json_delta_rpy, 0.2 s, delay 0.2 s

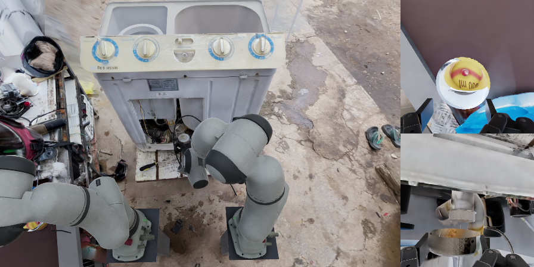R 428 31 239, 87 25 -43, -27 96 1, 65. L 33 790 235, 6 -3 -100, 19 98 -2, 72. Camera -175 -41 1361, 49 -1 -87, -2 -100 0

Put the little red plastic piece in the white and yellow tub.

{"right": {"position": {"x": 14.6, "y": 9.6, "z": -4.9}, "rotation": {"roll": 0.7, "pitch": -3.6, "yaw": -0.7}, "grip": 0.28}, "left": {"position": {"x": 0.2, "y": -1.0, "z": 0.6}, "grip": 1.00}}
